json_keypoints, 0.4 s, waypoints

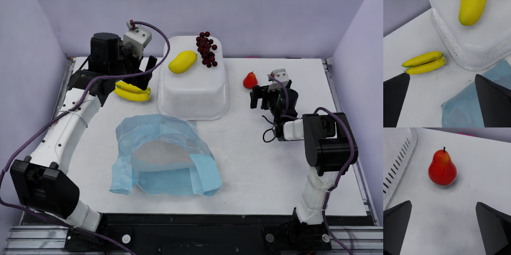R 516 -251 93, 95 20 -22, 20 -98 1, 86. L 439 180 310, 80 -34 -49, -48 -86 -18, 83. Camera -168 12 974, 51 1 -86, 0 -100 -1
{"right": {"points": [401.4, -274.4, 120.0, 505.2, -199.0, 92.8, 526.7, -302.3, 93.5]}, "left": {"points": [343.2, 221.1, 368.9, 414.6, 135.3, 300.9, 464.0, 224.3, 319.2]}}

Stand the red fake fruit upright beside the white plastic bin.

{"done": true}
